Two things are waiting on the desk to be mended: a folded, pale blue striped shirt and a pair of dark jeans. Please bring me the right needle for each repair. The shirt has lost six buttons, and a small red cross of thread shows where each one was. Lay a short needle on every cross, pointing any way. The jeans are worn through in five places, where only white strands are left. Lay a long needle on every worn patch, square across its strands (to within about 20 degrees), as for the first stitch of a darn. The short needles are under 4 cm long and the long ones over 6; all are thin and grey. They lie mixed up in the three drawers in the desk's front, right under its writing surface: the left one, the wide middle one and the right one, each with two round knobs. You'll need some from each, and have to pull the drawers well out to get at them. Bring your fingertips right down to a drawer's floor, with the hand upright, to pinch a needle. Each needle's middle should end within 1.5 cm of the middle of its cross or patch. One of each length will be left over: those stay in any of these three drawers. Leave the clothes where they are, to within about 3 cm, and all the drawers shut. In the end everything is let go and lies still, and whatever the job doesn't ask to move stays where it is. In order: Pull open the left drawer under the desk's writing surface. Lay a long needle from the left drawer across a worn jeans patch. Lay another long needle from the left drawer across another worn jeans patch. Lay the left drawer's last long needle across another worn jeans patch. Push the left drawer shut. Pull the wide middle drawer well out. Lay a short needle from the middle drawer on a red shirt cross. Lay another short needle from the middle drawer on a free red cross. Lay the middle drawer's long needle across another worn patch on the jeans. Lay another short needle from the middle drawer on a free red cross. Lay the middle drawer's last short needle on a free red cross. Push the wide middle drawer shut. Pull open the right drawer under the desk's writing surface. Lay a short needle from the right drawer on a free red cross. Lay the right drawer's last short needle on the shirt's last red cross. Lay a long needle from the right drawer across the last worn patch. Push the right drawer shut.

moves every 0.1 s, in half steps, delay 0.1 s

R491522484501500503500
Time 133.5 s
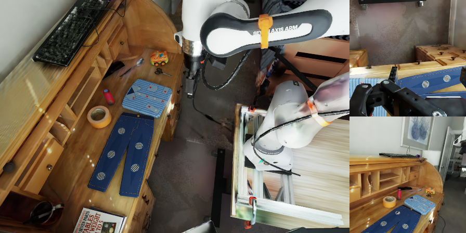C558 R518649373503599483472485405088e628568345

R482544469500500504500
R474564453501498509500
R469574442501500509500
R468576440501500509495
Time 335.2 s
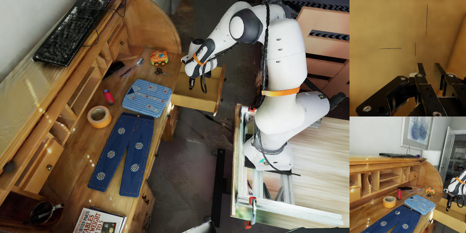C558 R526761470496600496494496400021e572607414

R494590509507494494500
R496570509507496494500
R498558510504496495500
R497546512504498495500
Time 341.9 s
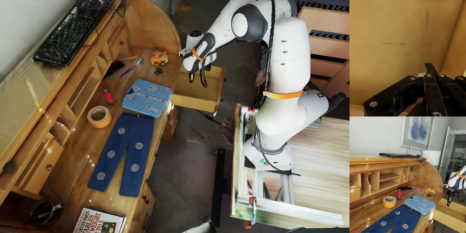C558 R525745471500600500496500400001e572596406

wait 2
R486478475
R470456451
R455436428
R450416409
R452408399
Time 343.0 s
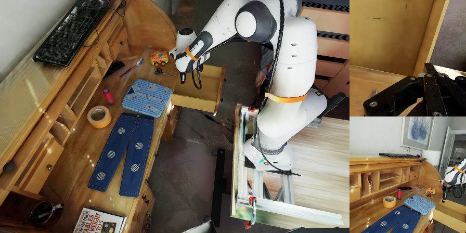C558 R509730456498600500499500400001e569586395

R432468455500506496499
R425482472500506496499
R417490486500506496499
R411500497500506496499
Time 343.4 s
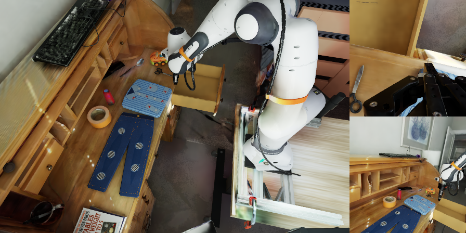C558 R498726451498600500499500400001e566586392

R408508504500506496499
R406514508500504496499
R406516510500504496499
R405516512500504496499
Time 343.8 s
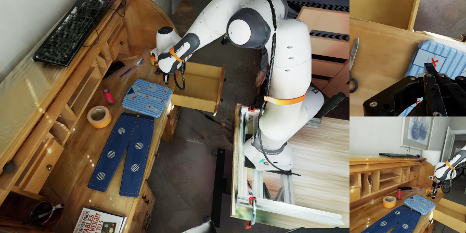C558 R486726451498600500498500400001e561590393

R405514512500504496499
R429512510502504494499
R435512511502504494499
R442512509502506494499
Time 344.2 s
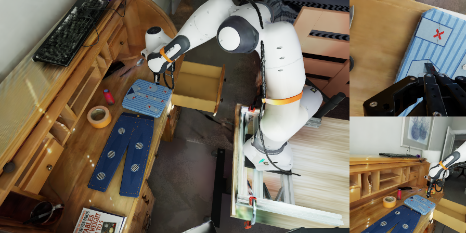C558 R473728452498600499499499400001e555597395

R444510510502506494499
R458508509502504494499
R469516507502504494499
R481522505504504495499
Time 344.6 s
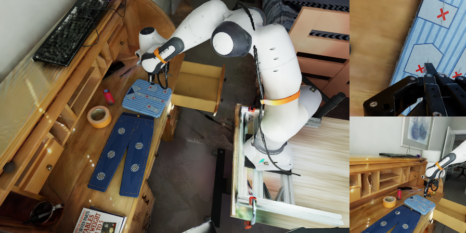C558 R466729452498600498498498400001e551601397

R487526506504504495499
R490524504504504495499
R487522506504504495499
R487520506504504495499
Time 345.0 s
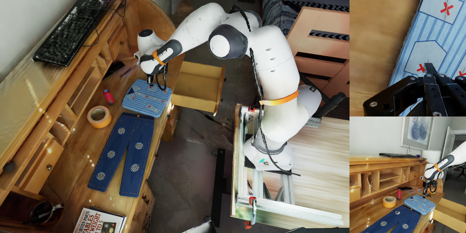C558 R465733452498600498498498400001e550605398

R487518506504504495499
R490516504506504496499
R491510505506504496499
R494506504506504496499
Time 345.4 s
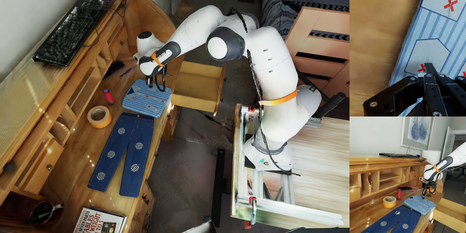C558 R464735452498600498498497400001e549607398

R494502504506504496499
R496500505506504496499
R496500505506504496499
R496500505506504496499
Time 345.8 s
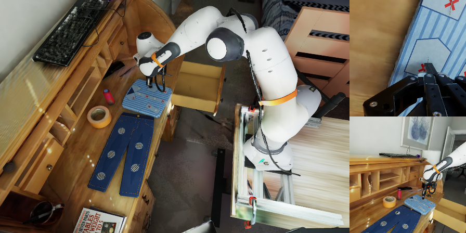C558 R463735453499600498498498400001e548607398

R497500503503504497499
hold
hold
hold
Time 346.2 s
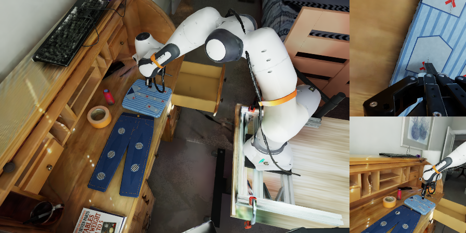C558 R463735453500600500497500400001e548608398

hold
hold
hold
hold
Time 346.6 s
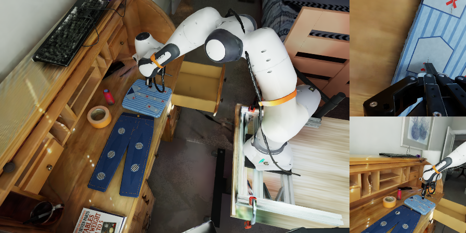C558 R463735453500600500496500400001e548608398

R501500498500500500514
R501500498500500500514
R501490498500500500511
R501478498
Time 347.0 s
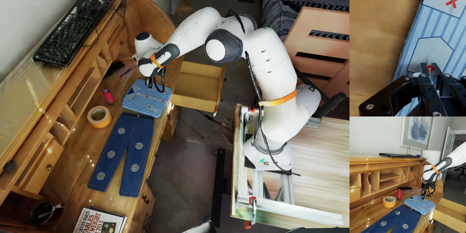C558 R463735453500600500496500400013e548608398

R526462495
R551450490497500503500
R579452484496500505500
R603458479493498506500
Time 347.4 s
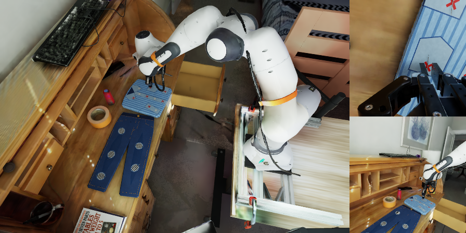C558 R466732454501600500495500400015e550605398

R612466474492496510500
R612472467491496512500
R611476465493496512500
R608476461493496512500
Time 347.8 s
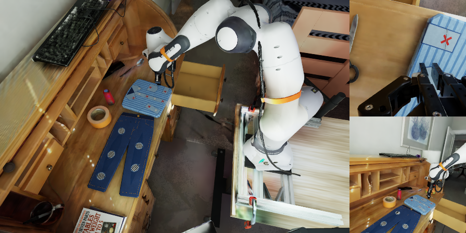C558 R480730454499600497495496400015e558597398

R606476461495496513500
R605474462495496513500
R608476466497496514500
R608478468497496514500
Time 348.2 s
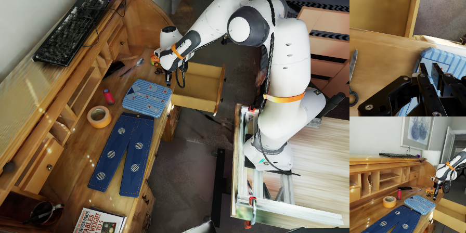C558 R494729452496600493495493400015e566590397

R607490476497496512500
R604500481500496511500
R595516493501498507500
R586530500504498506500
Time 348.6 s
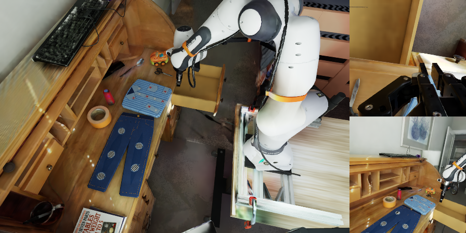C558 R508730452494599491496491401015e572586397

R574542508505498504500
R566554518507496503500
R559564526508496501506
R555572530509496499506
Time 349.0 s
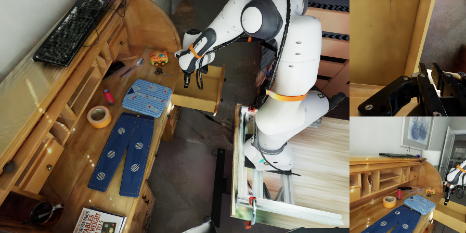C558 R517735454495600492495491400015e574587399

R553578534509496499505
R550578537509496499500
R546578540509496499500
R543576543510494497500e480552535
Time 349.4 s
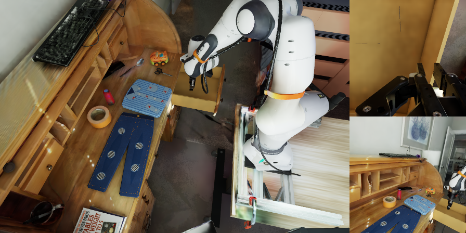C558 R527747458498600494494494400021e573593405

R541576544510494497500e478554534
R539576543510494497500
R535580536509494499505
R536586529509494499505
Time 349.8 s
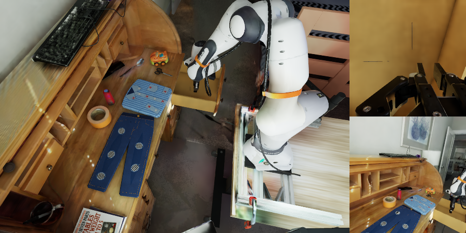C558 R533757463500600496494496400022e571599409

R531590519508494501500
R526586510507494503500
R517568505505494504500
R511556504505496504500
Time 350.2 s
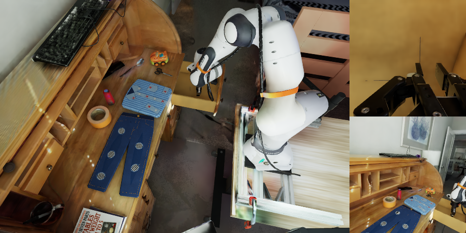C558 R539770464502600497495497400026e569609414

R506546507505496504500
R505538509507496505500
R505534509507496505500
R506530507507496505500
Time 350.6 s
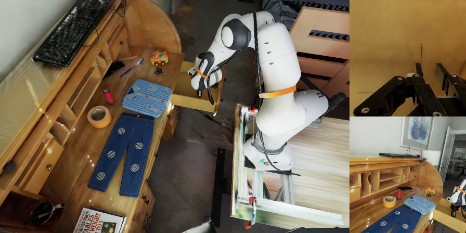C558 R540776464502600497495498400026e569614417

R504524506505494504500
R501520507506494502500
R501518509506496502500
R501514509505496504500
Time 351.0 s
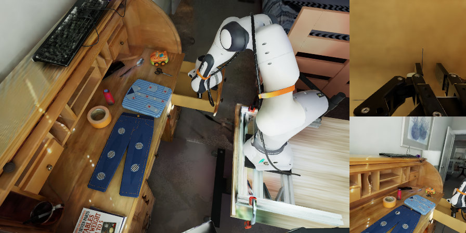C558 R541780464502600497495497400026e568617418

R500514506505496504500
R500512506505496504500
R500510506507496505500
R500506506507496505500
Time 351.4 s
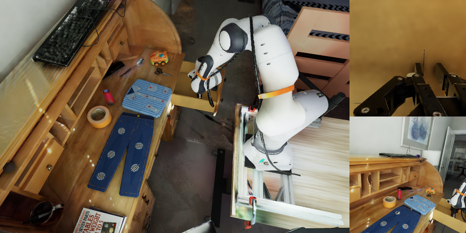C558 R541782464502600497495497400026e568619418

R500504506505496504500
R501502507505496504500
R501500507505496504500
R502500505505496504500
